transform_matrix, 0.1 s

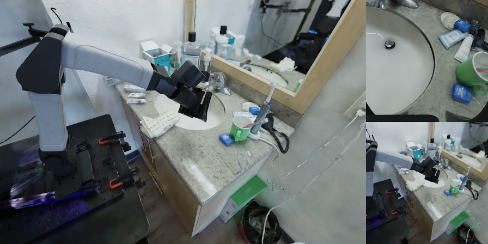R 494 -83 92, 70 10 -71, 36 -90 23, 60. Camera 205 -445 518, 37 61 -70, 86 -51 1
matrix: 0.618 0.359 0.699 0.494 0.415 -0.905 0.099 -0.083 0.668 0.229 -0.708 0.092; gripper: 0.060

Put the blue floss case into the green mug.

matrix: 0.786 0.030 0.618 0.507 0.044 -0.999 -0.007 -0.140 0.617 0.032 -0.786 0.080; gripper: 0.061
